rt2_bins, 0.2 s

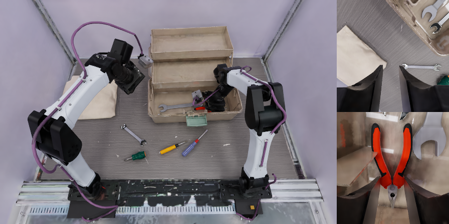R 376 -217 27, -10 37 -93, 99 14 -5, 44. L 386 163 205, 45 -20 -87, -69 -69 -21, 31. Camera -112 -5 864, 49 1 -87, -1 -100 -1

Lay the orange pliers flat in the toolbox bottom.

0 128 128 128 128 128 128 94 125 121 131 122 118 126 128
